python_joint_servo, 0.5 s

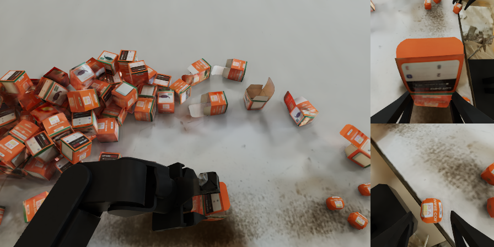R joints -2 54 29 -89 -37 31 20, 351 -291 26, 45 54 -71, 77 -64 0, 52. L joints 42 -19 -37 66 44 -67 -54, 464 38 128, 0 -70 -71, -100 1 -1, 47. Camera 361 88 579, 53 -5 -84, -4 -100 4
right.servo_j([-0.038, 0.935, 0.498, -1.547, -0.650, 0.545, 0.343])
right.gripper.move(0.052)
left.servo_j([0.727, -0.330, -0.651, 1.157, 0.776, -1.172, -0.947])
left.gripper.move(0.047)

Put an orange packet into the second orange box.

right.servo_j([-0.052, 0.919, 0.503, -1.541, -0.643, 0.546, 0.348])
left.gripper.move(0.040)
